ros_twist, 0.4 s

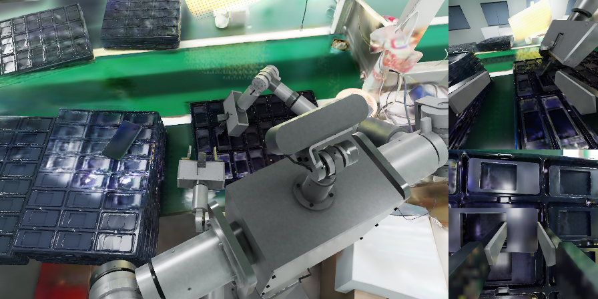R 551 -89 62, 19 38 -90, 95 -32 7, 35. L 438 46 169, 87 -42 -26, -46 -89 -9, 80. Camera -147 253 1211, 46 -23 -86, -45 -89 0

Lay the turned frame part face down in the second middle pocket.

right_twist: {linear: {x: 0.019, y: 0.019, z: -0.010}, angular: {x: -0.05, y: 0.03, z: -0.02}}
right_gripper: {position: 0.024}
left_twist: {linear: {x: 0.000, y: 0.000, z: 0.000}, angular: {x: 0.00, y: 0.00, z: 0.00}}
left_gripper: {position: 0.080}
